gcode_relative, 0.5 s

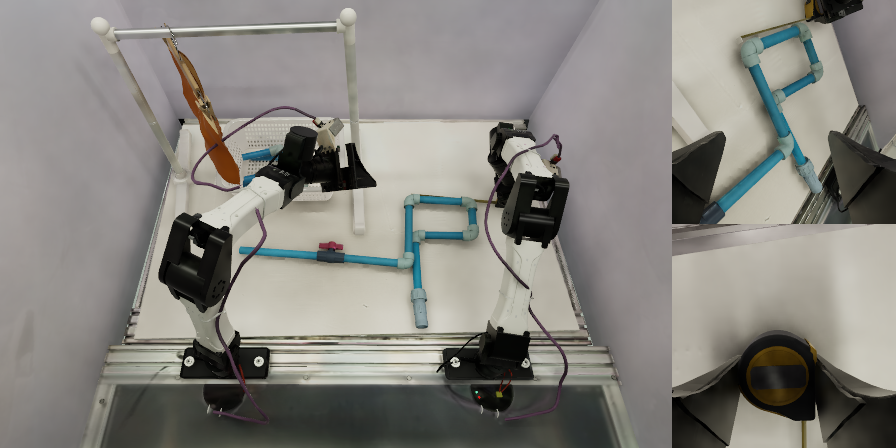R 462 -459 21, -9 -63 -77, -99 12 2, 55. L 385 -7 202, 40 -81 -43, -41 -57 71, 84. Camera -164 49 967, 49 0 -87, 0 -100 0

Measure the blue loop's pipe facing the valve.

T1 G91 G1 X13.9 Y17.1 Z69.6 A-0.3 B-0.5 C4.9 S29.7
T2 G91 G1 X0.0 Y0.0 Z0.0 A0.0 B0.0 C0.0 S84.5
